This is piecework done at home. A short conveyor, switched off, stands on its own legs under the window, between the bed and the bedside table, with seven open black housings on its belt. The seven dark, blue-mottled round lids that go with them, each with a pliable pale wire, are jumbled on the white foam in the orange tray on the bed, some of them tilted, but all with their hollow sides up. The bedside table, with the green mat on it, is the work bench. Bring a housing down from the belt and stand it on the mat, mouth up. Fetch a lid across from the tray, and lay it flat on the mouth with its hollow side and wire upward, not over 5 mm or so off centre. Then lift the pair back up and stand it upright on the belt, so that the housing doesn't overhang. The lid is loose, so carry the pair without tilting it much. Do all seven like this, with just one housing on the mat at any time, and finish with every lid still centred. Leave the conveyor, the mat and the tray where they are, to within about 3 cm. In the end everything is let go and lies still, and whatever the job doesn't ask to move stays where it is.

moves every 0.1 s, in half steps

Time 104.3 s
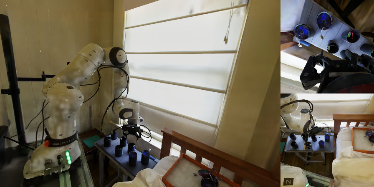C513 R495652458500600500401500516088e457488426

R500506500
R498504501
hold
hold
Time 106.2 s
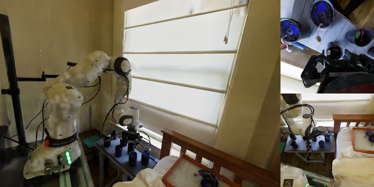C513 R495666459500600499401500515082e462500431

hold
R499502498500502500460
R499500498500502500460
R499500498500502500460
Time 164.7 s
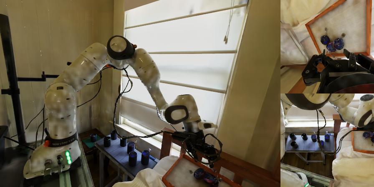C513 R590610365531591471463539584076e476487399

R515510495529586493500
R516510497529586493500
R515512500529586493500
R515514502529586493500
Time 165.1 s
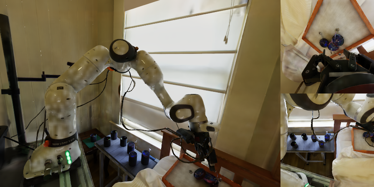C513 R593611364525593473506527596076e478491401

R509514503520560498500
R504512505513536500500
R497512505508516504500
R493510504506508505500
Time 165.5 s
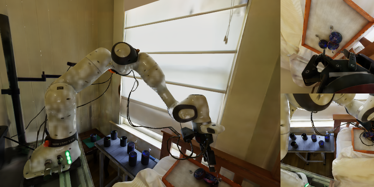C513 R595611364523594473525521595076e480494401

R491508505506506505500
R489506504506504505500
R490504503504502505500
R494502502
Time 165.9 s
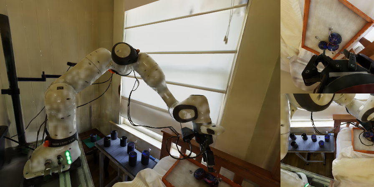C513 R594612364521595475527519594076e480494402

R496502501
hold
hold
hold
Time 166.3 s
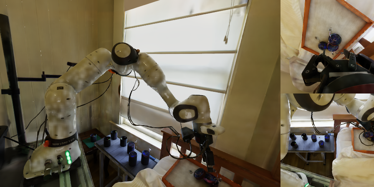C513 R593612364520595475527519594076e480494402

hold
hold
hold
R480500508503498491500
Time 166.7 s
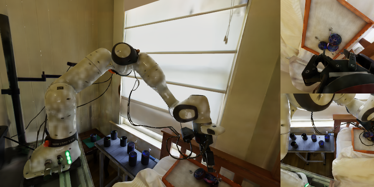C513 R593613364520595475526519595076e480494402

R461500514506498479500
R443508520508496472500
R424512526511496469500
R425512528513494473500
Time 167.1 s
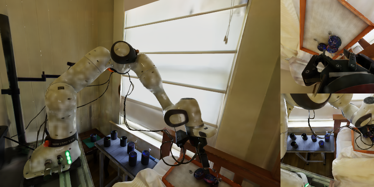C513 R591615365530592476527516595076e478492403

R433508527512494477500
R452496521510496486500
R469486516510496491500
R481478512508498493500
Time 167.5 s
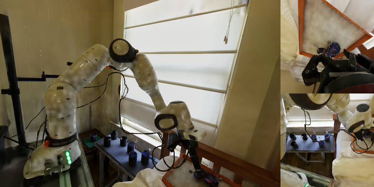C513 R584618367537590479527511596076e477489401

R487478512506498494500
R487480512505498496500
R488484514505498496500
R489488512505498496500
